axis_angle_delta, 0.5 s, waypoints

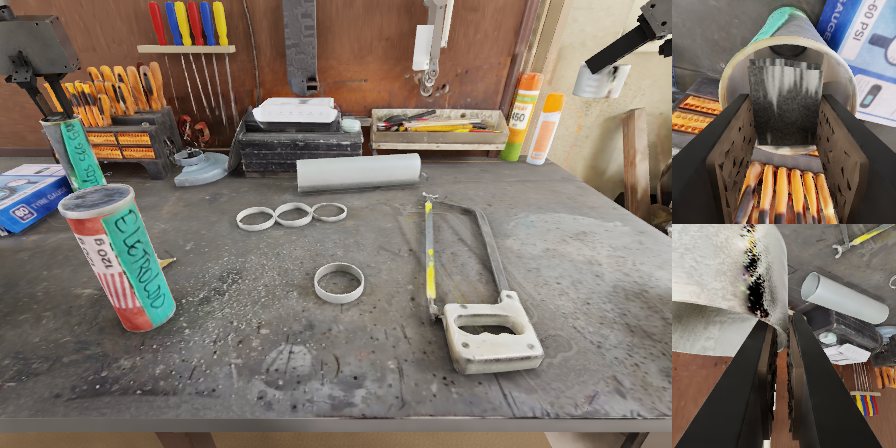R 654 -431 293, 56 43 -70, -62 79 -1, 4. L 751 561 196, 23 4 -97, -24 97 -2, 29. Base. Head 0 32. Camera 76 -2 342, 85 0 -53, 0 -100 0

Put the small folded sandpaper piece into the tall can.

right rotation: 0.90 -0.37 -0.24 0.1; gripper: 0.0
left position: -0.1 0.3 -1.4; rotation: 0.20 0.98 -0.09 1.5; gripper: 4.4
base: 0.0 0.0 0.0
head: 0.0 -0.1
